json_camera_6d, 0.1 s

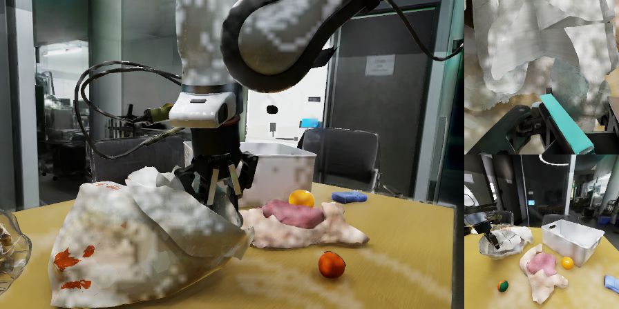R -18 96 532, 5 93 37, 87 -22 43, 43. Camera 294, 5 -99 -15
{"arm": {"position": [-0.018, 0.096, 0.532], "rotation": [-0.482, -0.300, 0.823, 0.874, -0.222, 0.431], "gripper": 0.043}}

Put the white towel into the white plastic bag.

{"arm": {"position": [-0.037, 0.115, 0.533], "rotation": [-0.467, -0.286, 0.837, 0.882, -0.213, 0.420], "gripper": 0.004}}
